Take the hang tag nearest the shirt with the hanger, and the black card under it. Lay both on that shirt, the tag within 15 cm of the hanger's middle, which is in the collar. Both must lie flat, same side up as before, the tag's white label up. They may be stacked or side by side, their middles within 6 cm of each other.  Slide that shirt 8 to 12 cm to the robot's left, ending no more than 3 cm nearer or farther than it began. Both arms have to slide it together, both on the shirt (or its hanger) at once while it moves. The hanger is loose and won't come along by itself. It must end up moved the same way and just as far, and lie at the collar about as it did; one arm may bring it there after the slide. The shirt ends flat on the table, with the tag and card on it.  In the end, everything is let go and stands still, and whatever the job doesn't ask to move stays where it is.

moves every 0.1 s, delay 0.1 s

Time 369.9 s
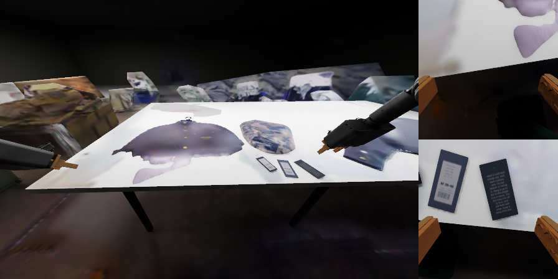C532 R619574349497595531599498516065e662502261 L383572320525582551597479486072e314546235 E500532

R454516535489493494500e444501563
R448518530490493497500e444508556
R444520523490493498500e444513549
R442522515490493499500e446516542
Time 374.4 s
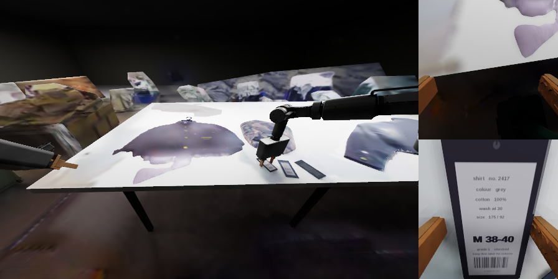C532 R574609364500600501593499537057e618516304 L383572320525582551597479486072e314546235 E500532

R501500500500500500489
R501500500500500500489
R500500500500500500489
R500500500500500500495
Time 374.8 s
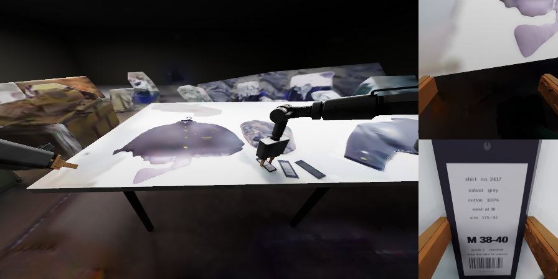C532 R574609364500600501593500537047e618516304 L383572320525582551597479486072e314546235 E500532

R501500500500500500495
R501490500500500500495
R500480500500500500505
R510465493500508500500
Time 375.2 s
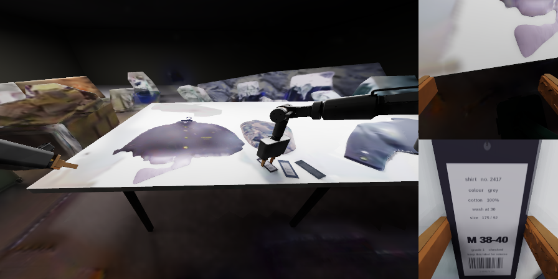C532 R575608364501600500593499536047e619515303 L383572320525582551597479486072e314546235 E500532

R521454486501516500500
R526449484501518500500
R525450483500517500500
R524451485501517500500e509468471
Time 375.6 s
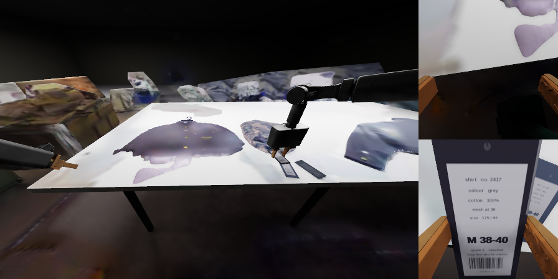C532 R582591359500600500598499518047e624506296 L383572320525582551597479486072e314546235 E500532

R524451485501518500500e506468469
R515471492501510500500
R503492499
hold
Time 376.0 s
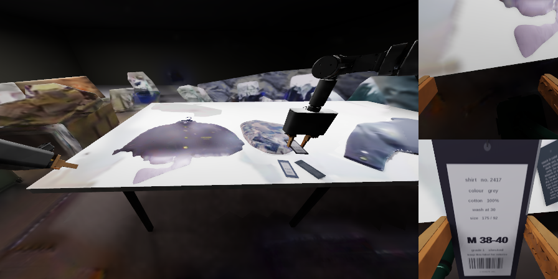C532 R591573353501600502600500495047e628495285 L383572320525582551597479486072e314546235 E500532

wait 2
B505501503
B510502507
B515503510
B518504512
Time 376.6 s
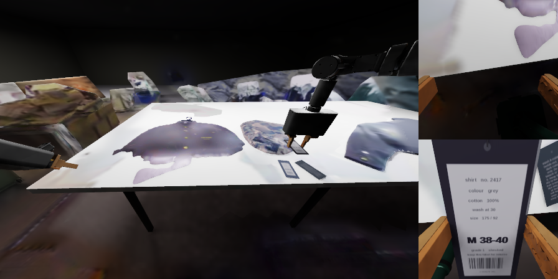C532 R590573354500600502600500495047e628495286 L382572320525582551597479487072e314546235 E500532

B519504513
B519504513
B519504513
B519504513
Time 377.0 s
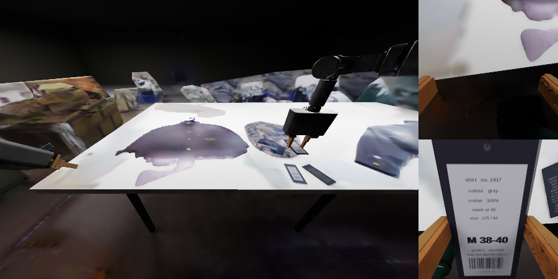C532 R593573350500600502600500494047e629496282 L384573320526582551597479485072e314547236 E500532

B519504513
B519505513
B519505514
B519505514
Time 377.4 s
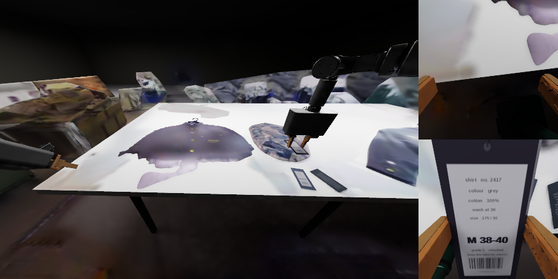C533 R592573352500600502600500494047e629495284 L384572320525582551597479486072e315546236 E500532

B519504514
B520504513
B520504513
B520504513
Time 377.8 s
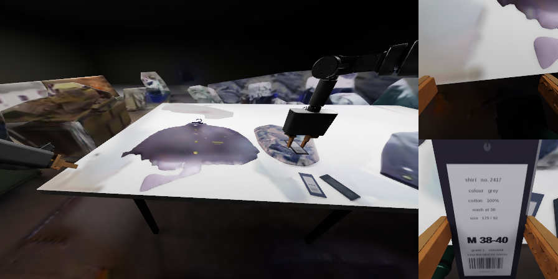C532 R592573354500600502600500495047e629495287 L384573322525582551597479486072e316546237 E500532

B519504513
B519504514
B519505513
B519505513
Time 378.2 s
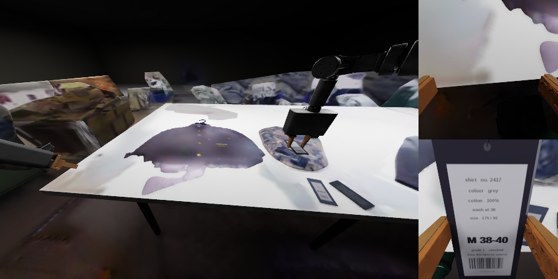C532 R595573357500600502600500494047e632495289 L387572325525582551597479486072e318546241 E500532

B519505513
B519504513
B519504514
B519504514
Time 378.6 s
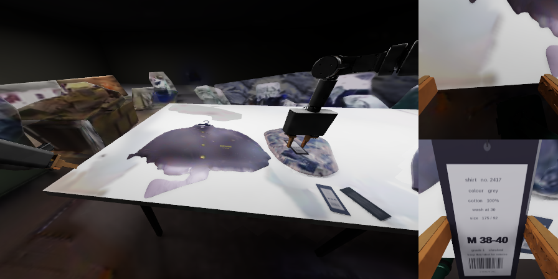C532 R589573353500600502600500495047e627495285 L381572319525582551597479487072e313546233 E500532

B520504513
B520504513
B520504513
B519504513
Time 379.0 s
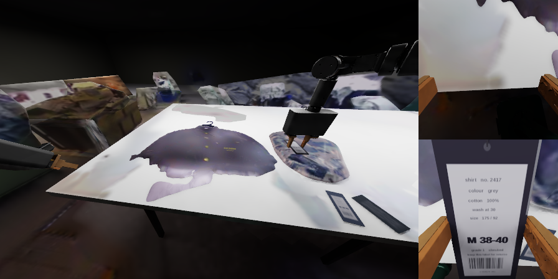C532 R589571352500600502600500494047e626493284 L381570322526582551597479485072e312544237 E500532

B519504514
B519504514
B519505514
B519505513
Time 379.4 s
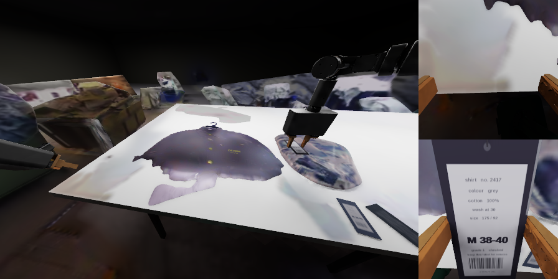C532 R592573353500600502600500495047e629495286 L384573320525582551597479486072e316546235 E500532

B520505513
B520504513
B520504513
B519504514
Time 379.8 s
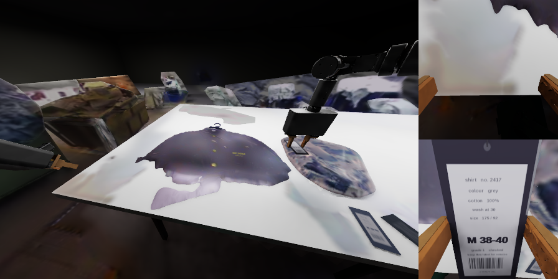C533 R590573352500600502600500495047e627495284 L382572320525582551597479486072e313546235 E500532

B519504514
B519504513
B519504513
B519504513
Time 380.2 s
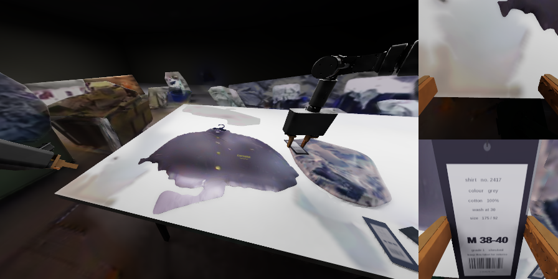C532 R590573351500600502600500495047e627495283 L382573318525582551597479486072e313546233 E500532

B519504513
B520504514
B520504514
B520504513
